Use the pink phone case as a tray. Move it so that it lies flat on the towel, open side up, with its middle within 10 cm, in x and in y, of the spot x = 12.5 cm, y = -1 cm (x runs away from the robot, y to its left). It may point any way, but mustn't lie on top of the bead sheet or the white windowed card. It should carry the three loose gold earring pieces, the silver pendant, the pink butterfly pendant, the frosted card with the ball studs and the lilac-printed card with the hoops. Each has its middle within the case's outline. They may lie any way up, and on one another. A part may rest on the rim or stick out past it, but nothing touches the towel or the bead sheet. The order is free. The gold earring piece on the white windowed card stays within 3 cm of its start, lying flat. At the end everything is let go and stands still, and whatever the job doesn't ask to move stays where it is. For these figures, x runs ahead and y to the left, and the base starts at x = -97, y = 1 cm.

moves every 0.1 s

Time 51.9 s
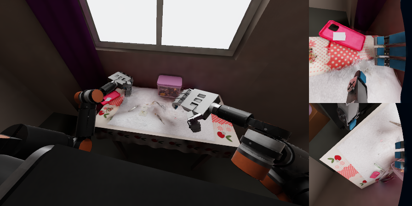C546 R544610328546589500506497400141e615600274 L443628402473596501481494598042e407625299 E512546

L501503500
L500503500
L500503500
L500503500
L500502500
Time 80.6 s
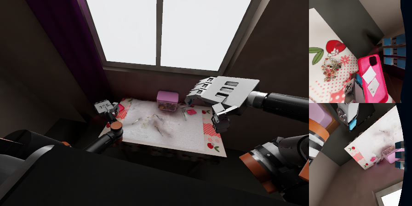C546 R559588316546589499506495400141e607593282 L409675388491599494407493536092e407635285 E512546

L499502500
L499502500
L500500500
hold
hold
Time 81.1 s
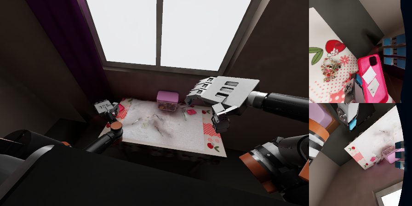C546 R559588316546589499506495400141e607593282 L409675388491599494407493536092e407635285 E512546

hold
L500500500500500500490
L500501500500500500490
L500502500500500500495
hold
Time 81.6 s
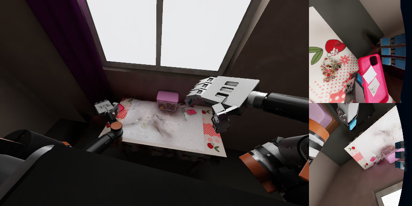C546 R559588316546589499506495400141e607593282 L409675388491599494407493536080e407635285 E512546

L500500499500500500490
L500500499500500500493
hold
hold
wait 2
L500500500500500500491
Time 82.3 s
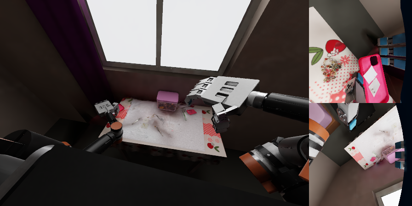C546 R559588316546589499506495400141e607593282 L409676388491599494407493536069e407635285 E512546

L500500500500500500491
hold
L500500500500500500506
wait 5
L500498500
L500496500
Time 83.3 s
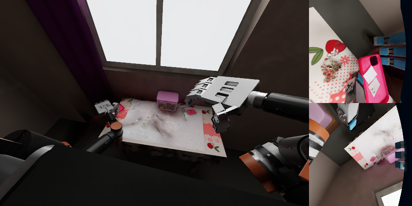C546 R559588316546589499506495400141e607593282 L409675388491599494407493536063e407635285 E512546

L500489500
L500483500
L500476500
L500471500
L501483501
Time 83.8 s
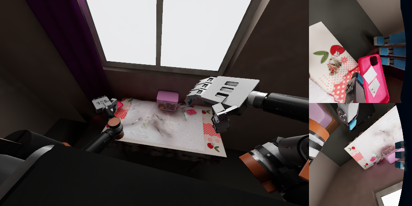C546 R559588316546589499506495400141e607593282 L409664388490599494407493536063e408635284 E512546

L501496501
hold
hold
R499503501 L504499496500502500500
R498506503 L509499492500504501500
R498507503 L510500491500504501500
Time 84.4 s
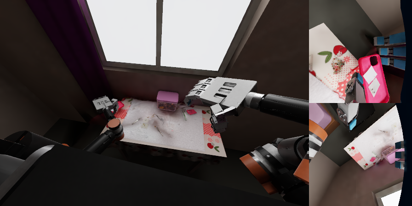C546 R558589316546589499506496400141e608595281 L412664386490599495408493539063e407635282 E512546

R498507503 L510499491500504500500
R498507503 L510499491500504500500
R498507503 L510499492500504501500
R498507503500501499500e511500500 L510499492500504501500
R498508503e513498500 L510499491500504500500
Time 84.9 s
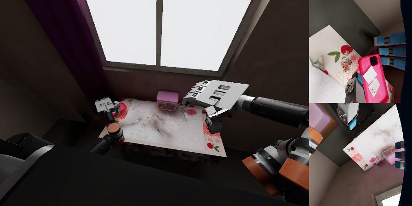C546 R557593318546589498505495400141e610596280 L417663382488599495411492545063e406637278 E512546

R499507503 L510499491500504501500
R498507503 L511499491501504501500
R498507503 L511499491501505500500
R498507503e514497500 L510500492500505501500
R498508503501501500500e518494501 L509500492500504501500
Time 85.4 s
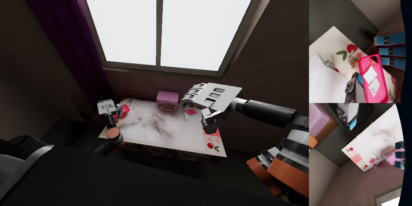C546 R555598320546589498505496400141e615597280 L423663376487599497416490553063e404638273 E512546

R500507504 L510499491500504500500
R498507503 L510499491500504501500
R498507503e511496501 L510499491500504501500
R498508503e512495501 L511499491500504500500
R500507504 L510499492500504501500e494500498
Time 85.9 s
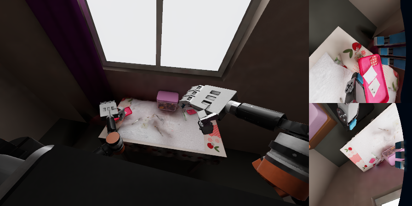C546 R554602321546589499504497400141e619597279 L428663371485599498421489560063e402638269 E512546

R498507502 L510499492500504501500e494500498
R498507502 L510498492500505500500
R498507503 L510499491500505501500
R498507503500501499500 L510499491500504501500
R498508503 L510499491500504500500
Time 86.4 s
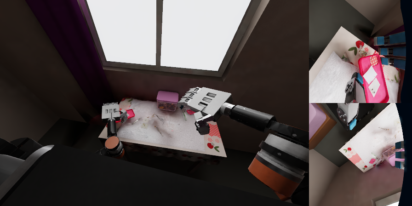C546 R553606323547588499504497400141e619600278 L434662367484599500426488566063e400639267 E512546

R497507503e504500499 L510499491501504500500
R497507503e505499499 L510499492500504501500
R499507503 L510499492500504501500
R498508503 L511498491500504500500
R498507503501501500500 L511499491500504501500
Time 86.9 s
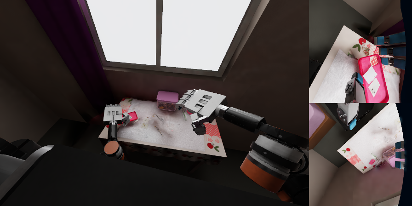C546 R551610325547588499503497400142e620601277 L439662362483598502432487572063e399639264 E512546

R498507503 L510499491500504501500
R498508503 L510499491500504501500
R498507503 L510499492501504500500
R498507503 L510499492500505500500
R498507503 L510499491500505501500
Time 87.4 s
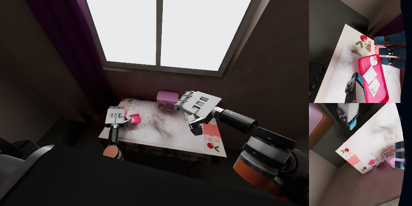C546 R550614326547588499503498400142e620603275 L445661357482598504438486577063e397639262 E512546

R498508502 L510499491500504501500
R497508502 L510499491500504501500
R497507503500501499500e502498501 L510499491500504500500
R498507503e502497501 L510499492500504500500
R499506504 L511499492500504501500
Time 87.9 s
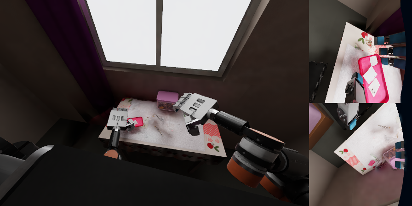C546 R549618328548588499502498400142e620604275 L451661352481598505445485582063e396639260 E512546

R498507503 L511500491500504501500
R498508503 L510500491500504500500
R498508503 L510499491500504501500
R498507503 L510499491501504501500
R498507503 L510500492501504500500e495500503
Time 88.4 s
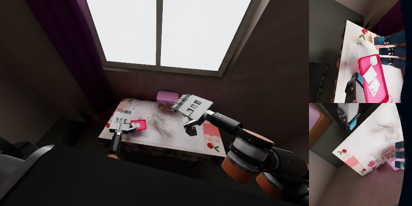C546 R548622330548588499502498400141e620606274 L456661347480598507451484586063e396639259 E512546

R498507502501501500500 L510500492500505501500e496500503
R498507502 L510499491500505501500
R497508503e501499500 L510500491500504500500
R497507503e501498501 L511500491500504500500
R499506503 L510500492500504501500
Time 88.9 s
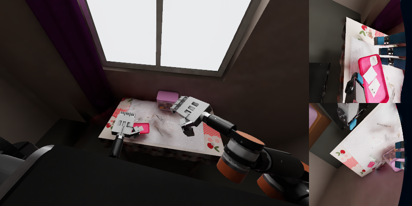C546 R546626331548588499501499400142e620607273 L462661343479597509459483590063e395639259 E512546

R498507503 L510500492500504501500
R498508503 L510500491500504501500
R498507503500501499500 L510500491500504501500
R498507503 L510500491500504500500
R497507503 L510500491500504500500
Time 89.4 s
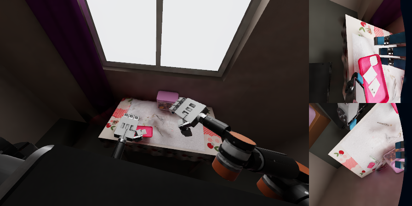C546 R545630333548588499500499400142e619609272 L467661338479597511466482592063e395639258 E512546

R498507503 L510500492500504501500
R498507502 L510500492500504501500
R497508502 L510500491500505501500
R497508503 L510500491501505501500e498500504
R498507503 L510500491501504500500
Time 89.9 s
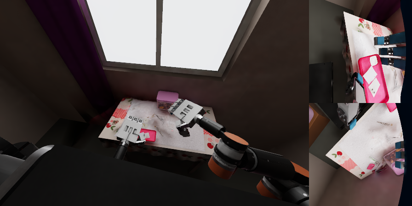C546 R544634335548588499500499400141e618610271 L473661333478597513475481595063e394639258 E512546

R498507503501501499500 L511500491500504500500
R498507503 L510500492500504501500
R497507502e501499501 L510500492500504501500
R498507503e501498501 L510500491500504500500
R499507504 L510500491500504501500
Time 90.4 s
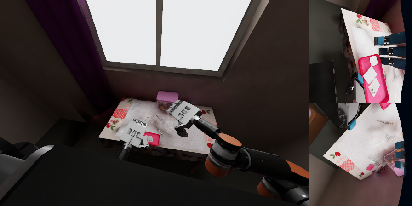C546 R542638336549587500499500400142e617611270 L478662328478596515482481597063e395639258 E512546

R498507503 L511500491500504501500
R497507503 L511500491500504500500
R497507503 L510500492500504501500
R498507502 L510500492500504501500
R498507502 L510500491500505500500
